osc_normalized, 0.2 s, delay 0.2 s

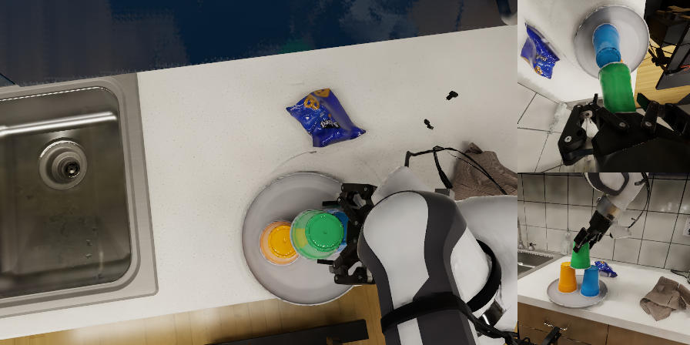R 456 -86 194, 13 53 -84, -97 25 1, 87. Camera 441 23 907, 18 -3 -98, -14 -99 0

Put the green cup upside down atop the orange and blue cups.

[-0.033, -0.119, 0.236, 0.000, 0.000, 0.000, -0.99]
